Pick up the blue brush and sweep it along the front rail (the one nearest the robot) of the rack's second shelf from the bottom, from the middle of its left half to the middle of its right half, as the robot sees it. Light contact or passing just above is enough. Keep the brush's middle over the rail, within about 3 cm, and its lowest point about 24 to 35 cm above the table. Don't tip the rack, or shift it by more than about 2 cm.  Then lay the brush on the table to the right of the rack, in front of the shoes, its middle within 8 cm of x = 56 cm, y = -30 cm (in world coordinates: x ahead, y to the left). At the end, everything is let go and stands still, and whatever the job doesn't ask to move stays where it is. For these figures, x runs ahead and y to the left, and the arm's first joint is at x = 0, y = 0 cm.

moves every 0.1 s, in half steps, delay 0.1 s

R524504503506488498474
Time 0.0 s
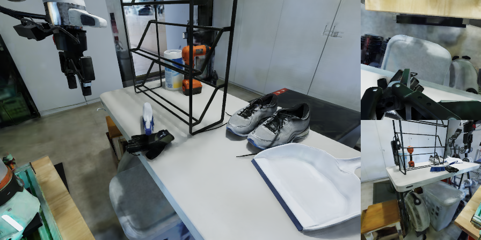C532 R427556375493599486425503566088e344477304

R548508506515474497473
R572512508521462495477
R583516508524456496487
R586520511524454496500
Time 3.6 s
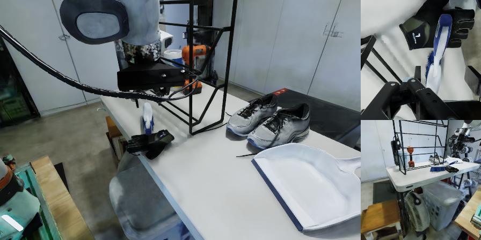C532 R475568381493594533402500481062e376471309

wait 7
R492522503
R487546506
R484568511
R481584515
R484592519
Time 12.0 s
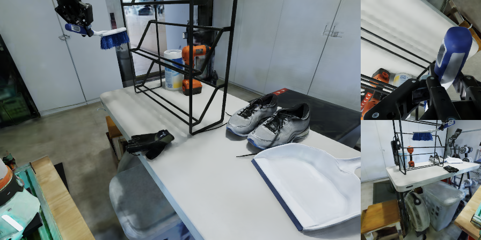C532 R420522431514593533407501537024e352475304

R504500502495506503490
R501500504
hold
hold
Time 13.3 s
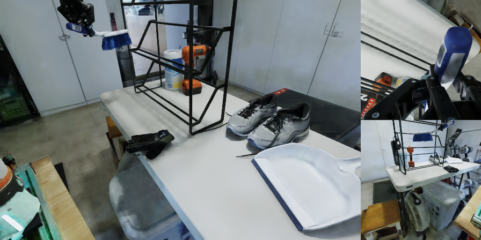C532 R420523431513594531408500540024e353473307

R528502575502528499490
R539504597502530499490
R548508608500530497490
R555510610500528497490
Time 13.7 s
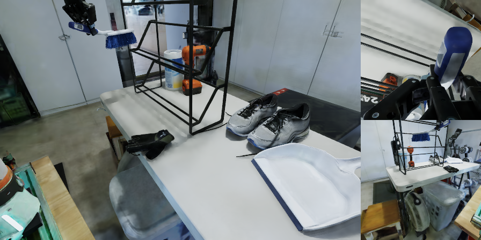C532 R421522439516594529414498551024e354472313

R557510609499526496490
R558510608499526496490
R559510605501522494490
R558510604501520494490
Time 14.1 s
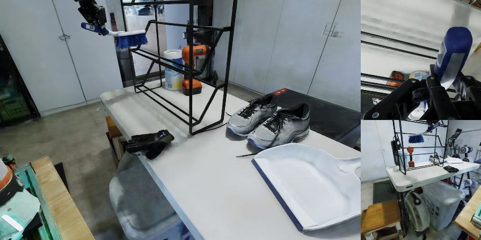C532 R427524452519595526422498563024e361468326

R560512593501516494490
R559512581501514494490
R559512554501510494490
R559512529501506492490
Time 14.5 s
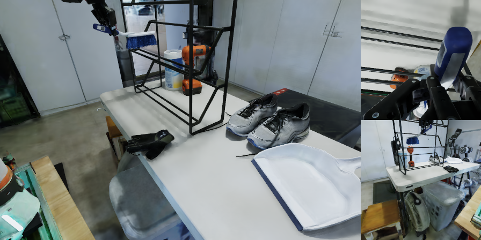C532 R433527462521595524428498569024e368468336

R558506496501502492490
R557502470501500492490
R557498448501498492490
R558498433501496492490
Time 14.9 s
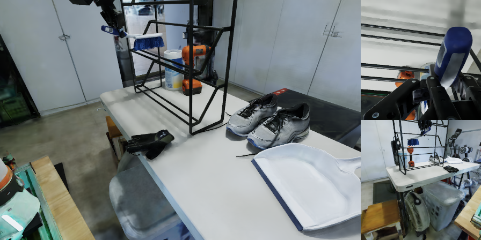C532 R441528462521595523431498572024e371468339

R554498421501494492490
R548500415503494493490
R545500415504494495490
R544502416504494495490
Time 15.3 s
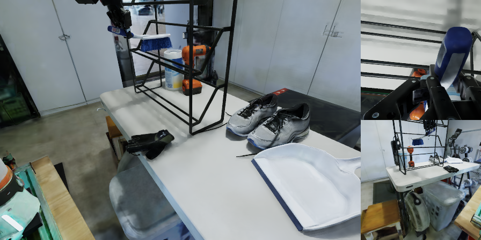C532 R450528451522595522431500573024e370467336

R545502418505492494490
R545504418505492494490
R546504419505492494490
R546504419504494495490
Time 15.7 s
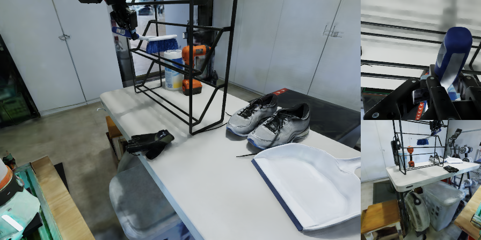C532 R457528441523595522431500573024e367467331

R546504422504494495490
R547504424504494495490
R547504424504492495490
R547504424504492495490
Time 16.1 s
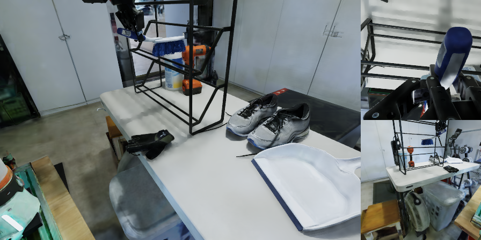C532 R466527427523595522432500573024e366468328

R531504447504492495490
R527504452504494495490
R524506457504494495490
R524506457504494495490
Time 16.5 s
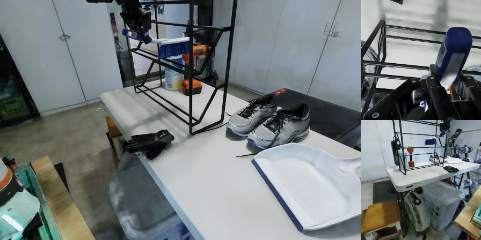C532 R472527418523595522431500573024e365468325

R519506467504492495490
R517504471504492495490
R513504476504492495490
R514504478504494495490
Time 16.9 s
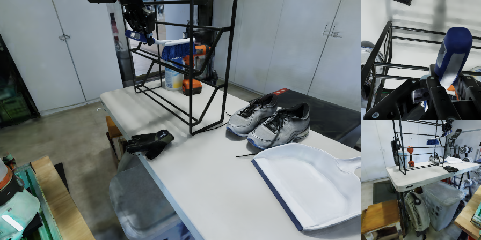C532 R475527413523595522431500573024e365468324

R512504479504494495490
R511506480502494496490
R510506483502494496490
R510506483502494496490
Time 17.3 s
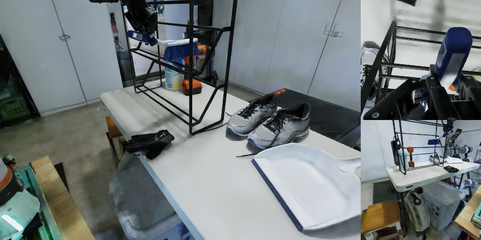C532 R477527410523595522431500573024e365468324

R509506484502494496490
R505506487502494496490
R501506492502494496490
R499506496502494496490
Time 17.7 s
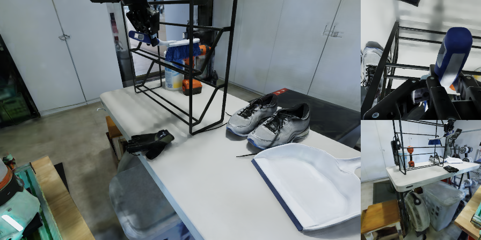C532 R479527408523595522431500573024e365468324

R499506498502492496490
R499506498502492496490
R499504498502494496490
R499504498503496498490
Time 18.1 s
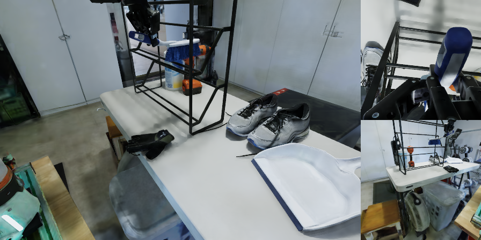C532 R479528408523595522431500572024e365468324

hold
hold
hold
R498500504
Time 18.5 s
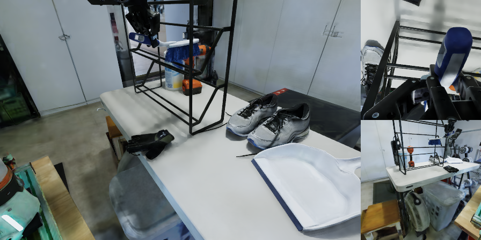C532 R479528407524594524430500571024e364468323

R499500506
hold
hold
hold
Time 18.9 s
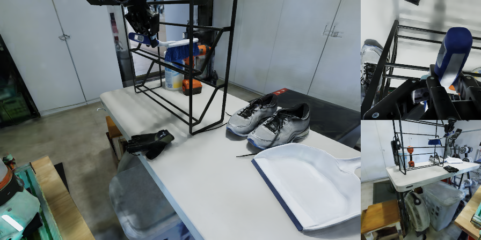C532 R478528407524594524429500571024e364468322

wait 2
R480490482
R460482464500504500490
R441476444
R424474429500508500490
R416478417498510501490
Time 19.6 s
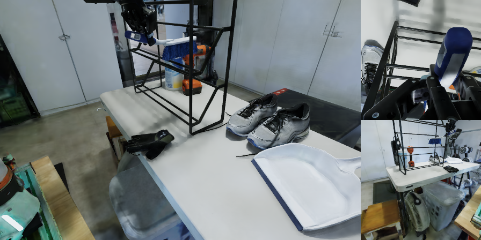C532 R475526405524594525429499571024e360469319

R414482411496512501490
R418492406496514501490
R423498403493514500490
R429506398492516499490
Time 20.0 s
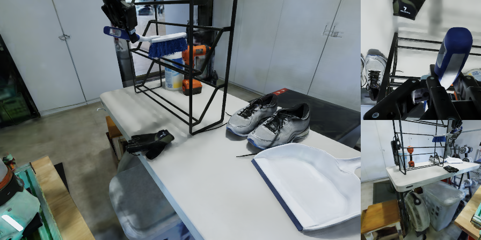C532 R465522396524593527431497573024e349473311

R432512396492518499490
R440520393492522499490
R448526390492524499490
R462538390492526499490
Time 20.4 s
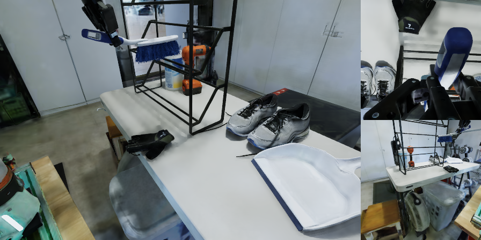C532 R456523384526593525436497577024e338480304

R474546389492526499490
R493556395492528499490
R507562402493528500490
R527568416493528500490
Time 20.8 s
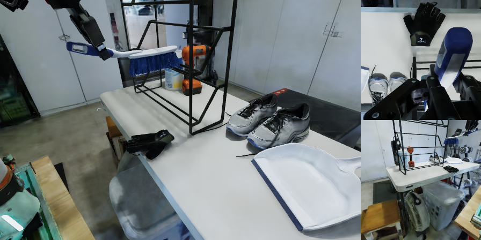C532 R453529371528593522444497583024e329486302

R542570427493526497490
R556572441493524497490
R563574451492522499490
R572574460492520499490
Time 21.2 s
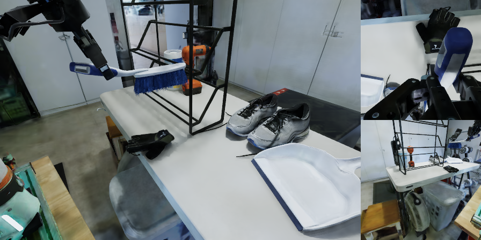C532 R457538362530593520452496588024e327487303

R576576466490520500490
R581576473491518501490
R583578476490516502490
R584578480490514502490
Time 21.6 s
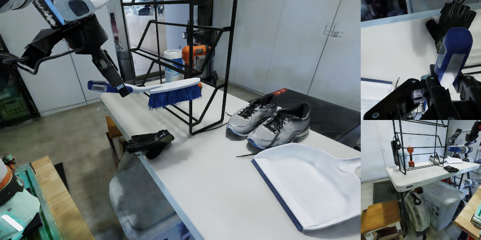C532 R466548360532593518459496591024e333482307

R583580483490514502490
R581580487491512501490
R581580490491510501490
R579580494491510501490
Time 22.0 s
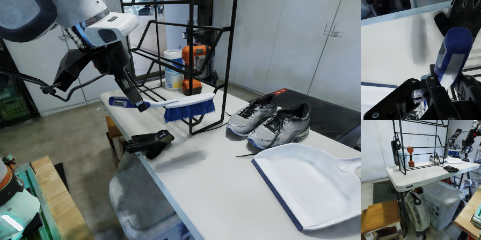C532 R476559360532593517463496593024e344475312

R577582498491508501490
R576582503491506501490
R575584509492506503490
R571586514494504502490
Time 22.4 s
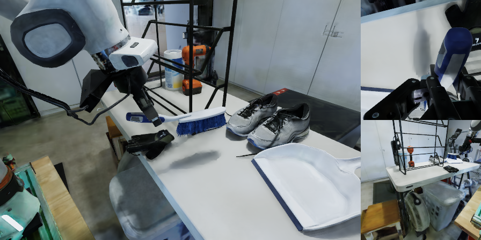C532 R484571360533593514465498594024e357470318

R566584515495504503490
R552566512497504502490
R546558510
R540548509
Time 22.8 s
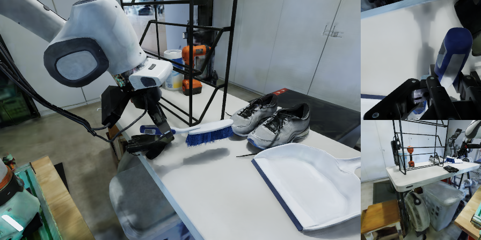C532 R491582361533594513467499594024e370468324

R537544508
R532540507
R528530505
R525526504
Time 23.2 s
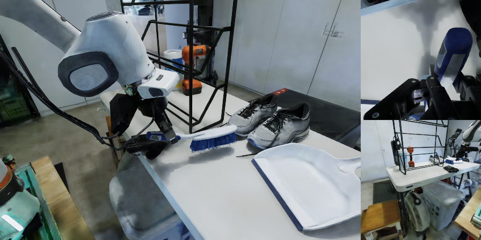C532 R494587362533594512469499595024e377468328

R522524504
R519522503
R519524503
R519524503
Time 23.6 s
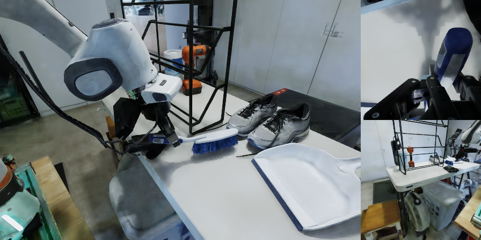C532 R496590362533594512469499595024e381468329

R519524503
R517518503
R517512503
R514508502
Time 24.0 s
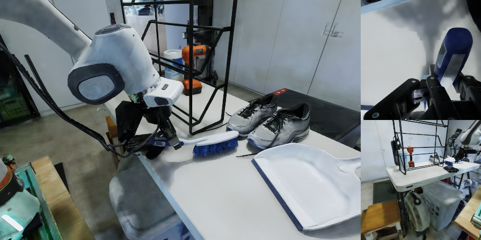C532 R496593362533594512469499595024e383468331

R514504502
R512504504
R512504504
R509506503
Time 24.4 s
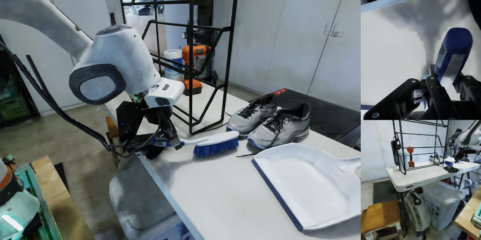C532 R497593362533594512468499595024e384468331

R508506501
R504504499
hold
hold
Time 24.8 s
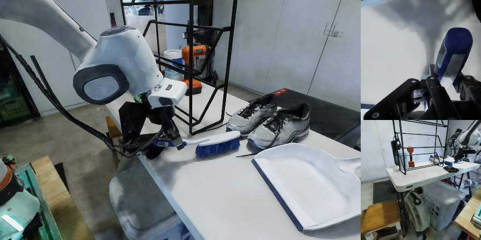C532 R498593363533594511467500595024e385468332

R496500498
R494500499
R494500499
R494500499
R494500499
R494500499
R494500499
R494500499500502500540
R494500499500502500540
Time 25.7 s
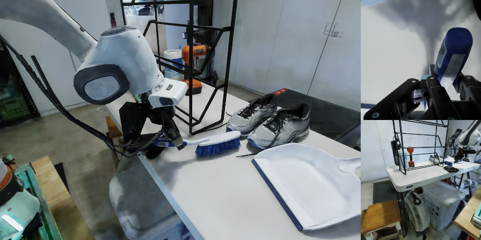C532 R499593363533594511467500595024e386468332

R494500499500502500540
R497498500500502500532
R493478497500502500523
R488460496500502500513
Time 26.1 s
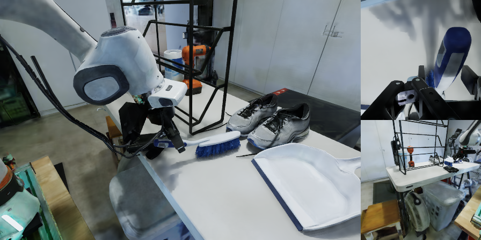C532 R498594363533594511468500595058e385468332

R478422493
R468392488
R460366484
R456354482
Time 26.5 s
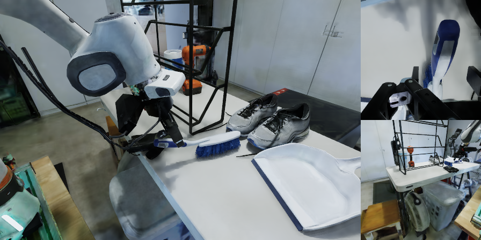C532 R497585363533594511468500595067e379468328

R465390485
R475432488
R486472490
R493496493495500503500
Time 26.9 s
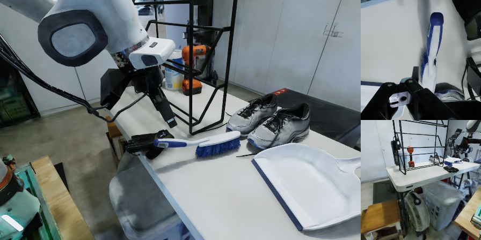C532 R493569361534593513468498595067e365468321

R495506493495500503500
R495504493495500503500
R498502494
R501502494
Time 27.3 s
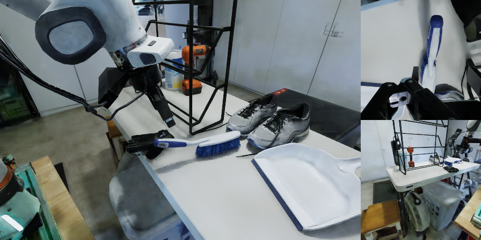C532 R491569361533594512467499595067e364468321

R503500498
R504498499
R504498499
R504498499
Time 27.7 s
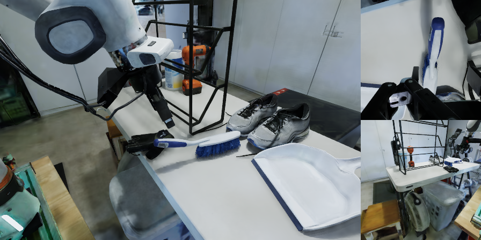C532 R491569360532594512468500595067e364468321

R504498499
R504498502
R504500502
hold
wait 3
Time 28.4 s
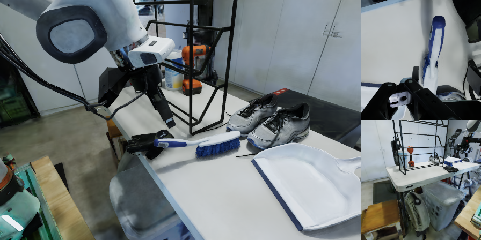C532 R492569360532594511468500595067e364468321

hold
hold
hold
hold
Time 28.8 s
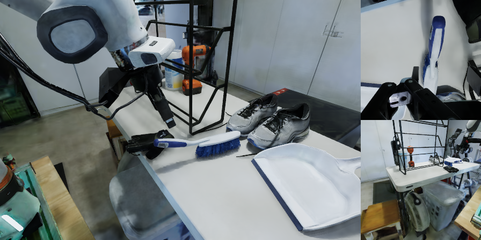C532 R492570360532594511468500595067e365468321

hold
hold
hold
hold
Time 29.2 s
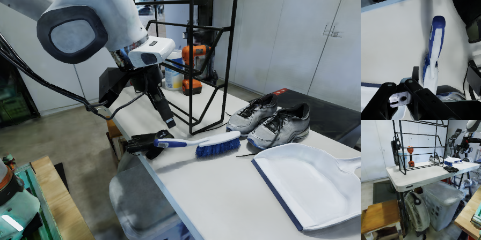C532 R492570360532594511468500595067e365468321

hold
hold
hold
hold
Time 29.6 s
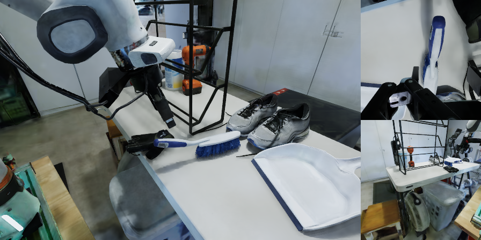C532 R492570360532594511468500595067e365468321

done
